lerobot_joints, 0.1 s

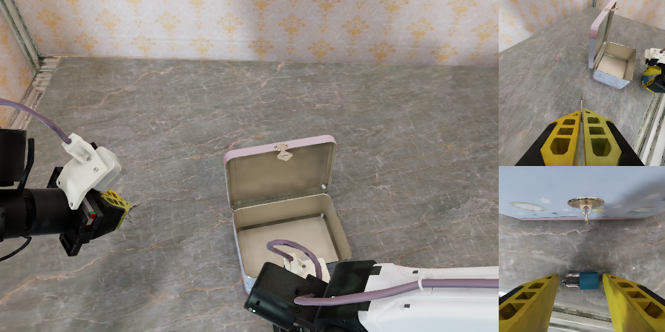R joints 69 86 41 -36 14 53, 128 -80 19, 28 6 -96, 25 -97 1, 56. L joints -1 49 38 -37 34 32, 232 195 170, 51 -60 -62, -76 -65 0, 0. Camera -98 -19 697, 62 6 -78, 7 -100 -2
{"right_j1.pos": 69.0, "right_j2.pos": 85.8, "right_j3.pos": 41.4, "right_j4.pos": -36.1, "right_j5.pos": 14.0, "right_j6.pos": 53.3, "right_grip.pos": 60, "left_j1.pos": -0.7, "left_j2.pos": 49.0, "left_j3.pos": 37.8, "left_j4.pos": -37.2, "left_j5.pos": 34.4, "left_j6.pos": 32.2, "left_grip.pos": 0}

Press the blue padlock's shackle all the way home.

{"right_j1.pos": 67.9, "right_j2.pos": 86.5, "right_j3.pos": 42.5, "right_j4.pos": -38.0, "right_j5.pos": 10.3, "right_j6.pos": 51.9, "right_grip.pos": 61, "left_j1.pos": -0.7, "left_j2.pos": 49.0, "left_j3.pos": 37.8, "left_j4.pos": -37.2, "left_j5.pos": 34.4, "left_j6.pos": 32.2, "left_grip.pos": 0}
